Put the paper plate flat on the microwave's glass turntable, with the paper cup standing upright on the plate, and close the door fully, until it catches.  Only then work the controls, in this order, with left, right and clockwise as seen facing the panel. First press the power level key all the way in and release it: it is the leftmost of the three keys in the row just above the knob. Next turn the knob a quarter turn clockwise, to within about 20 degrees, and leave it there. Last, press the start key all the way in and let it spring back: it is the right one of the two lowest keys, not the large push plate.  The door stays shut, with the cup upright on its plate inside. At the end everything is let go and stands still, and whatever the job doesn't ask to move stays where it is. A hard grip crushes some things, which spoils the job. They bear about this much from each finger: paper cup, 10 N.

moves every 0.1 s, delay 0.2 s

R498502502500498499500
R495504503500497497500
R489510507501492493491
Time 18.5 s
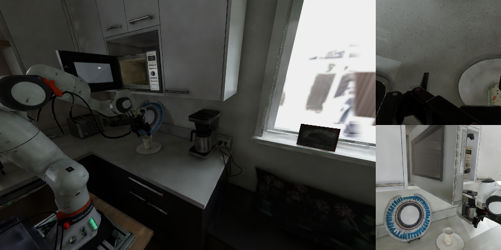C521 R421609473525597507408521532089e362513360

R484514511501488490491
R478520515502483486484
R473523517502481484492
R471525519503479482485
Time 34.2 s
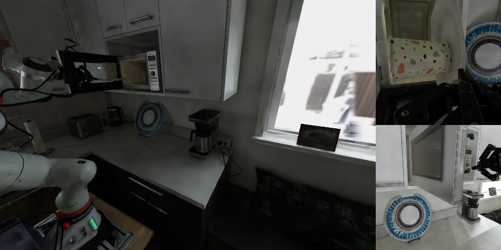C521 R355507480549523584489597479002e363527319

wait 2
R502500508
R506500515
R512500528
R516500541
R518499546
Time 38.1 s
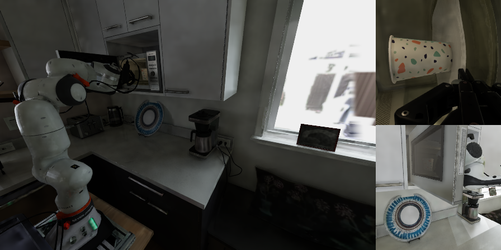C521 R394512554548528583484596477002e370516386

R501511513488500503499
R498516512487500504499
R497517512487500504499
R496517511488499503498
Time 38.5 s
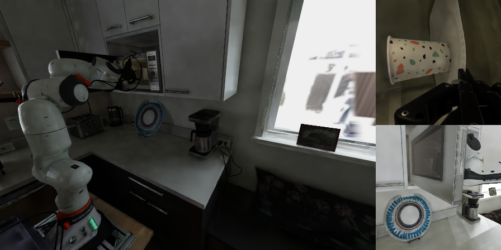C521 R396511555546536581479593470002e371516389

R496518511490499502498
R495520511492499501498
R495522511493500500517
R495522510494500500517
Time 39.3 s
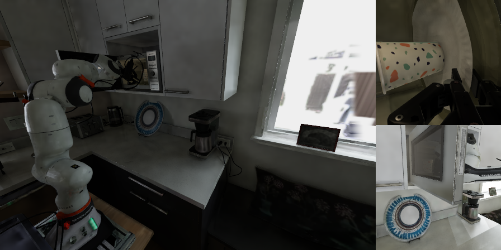C521 R395515557544545578477589462019e372518392

R499503501
R500503500
R501503499
R501503499
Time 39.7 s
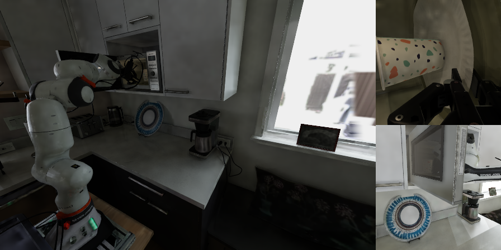C521 R394515558544545578477589461019e372518394

R501503499
R501503499
R501503499
R501503499
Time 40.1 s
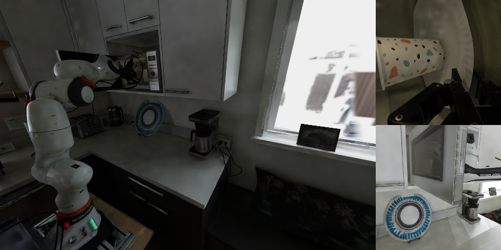C521 R394515558544545577477589461019e372518394

R501503499
R501503499
R501503499
R501503499
R501503499
R501503499
R501503499
R501503499
R501503499
R501503499
R500502497
R499502495
R495501489
R492499483
R486495473
R482490463
R478485454502501499500
R477480447503501499500
R480477447504501499500
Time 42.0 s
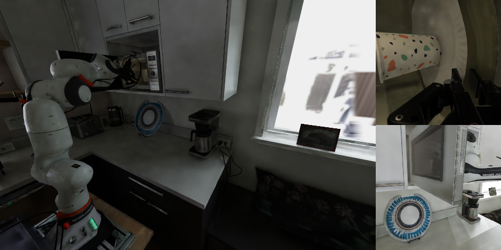C521 R391515555544546577478589460019e370517390

R480476444505501499500
R479478443506501499500
R477481442506501498500
R481484452506501498500
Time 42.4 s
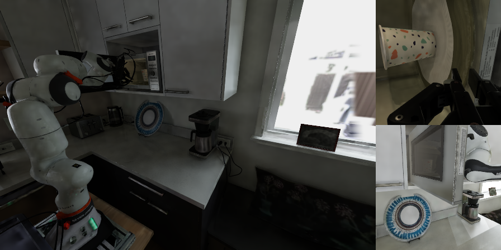C521 R385512544544544578479590461019e367514380

R479484452506500498500
R477484452506499498500
R473483450507498498500
R476484457507498498500
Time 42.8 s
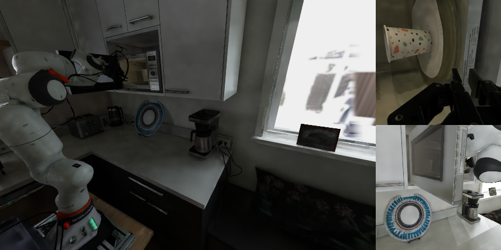C521 R379510533545542579480591463019e364513368

R473484456507496498500
R471485456506495498500
R467485455506493499500
R471486461506494500500
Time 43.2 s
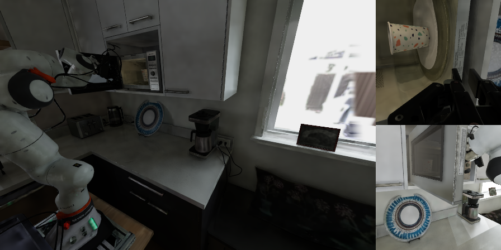C521 R371508521544540581483592464019e361514356

R470486460506493500493
R470486459506493499493
R466486457506492499493
R471487462506493499500
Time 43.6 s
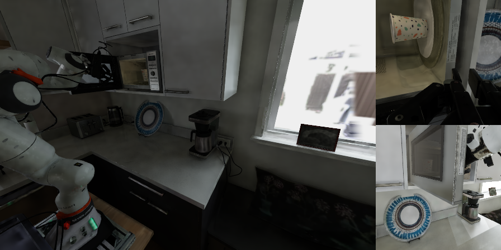C521 R363507512541538583484593466014e360516346

R471486461506492499500
R469486460506492499500
R466486457506491499500
R471487463505492499500
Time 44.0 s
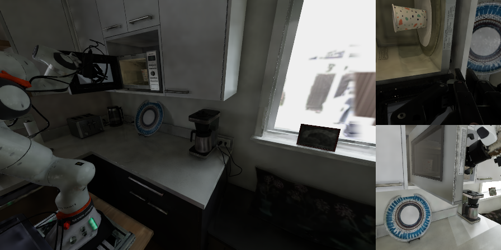C521 R355505503536536586486593467012e361518338

R470487461505492498495
R470488460505492498495
R466488457505492498495
R471488463505493498500
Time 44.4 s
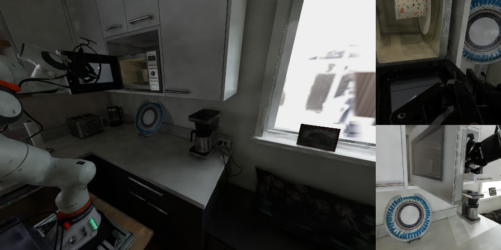C521 R347504495531534589488594468009e362521331

R471488461505494498500
R470489459504494498500
R467489456504493498490
R472491461503494498494
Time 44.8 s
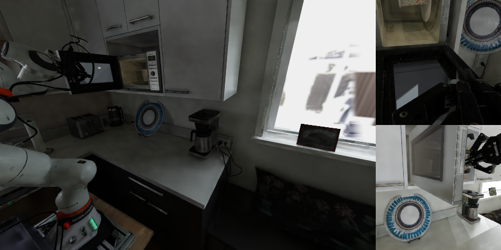C521 R338502485525531592490595470006e364525323

R474491462503495498500
R477492465503496498500
R478492468503496498500
R479492470503496498500
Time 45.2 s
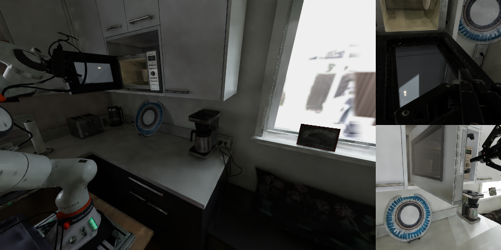C521 R331501477520530593492595471000e366528318

R482492473503497498500
R486493477503497498500
R488493480503498498500
R490494482503498498500
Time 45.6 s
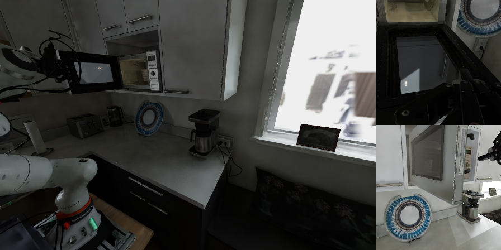C521 R325500471517529594493596472000e368530315

R490494483502498498500
R489494483502498498500
R489493483502498498500
R490493484502499498500
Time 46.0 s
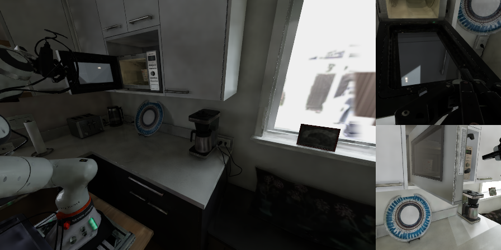C521 R323500468516528595494596473000e369531313

R492494486502499498500
R494494488
R495494490
R496494490
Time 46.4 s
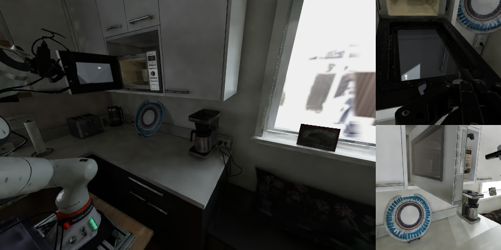C521 R322500466515528595495596473000e369532313

R496494490
R497494491
R499496494
R501498498
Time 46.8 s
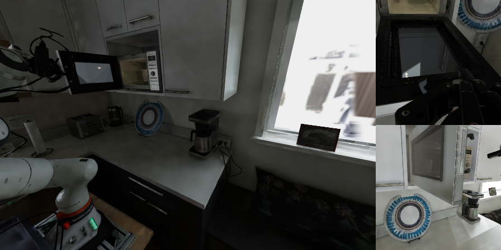C521 R321499465514527595496596473000e369533312

R502499501
R502500503
R501499503
R500499502
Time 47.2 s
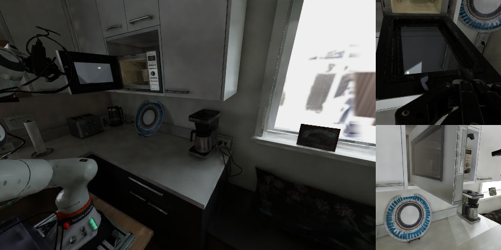C521 R320499463515526595496597474000e369534311

R499499501
R498499501
R498499501
R498499501
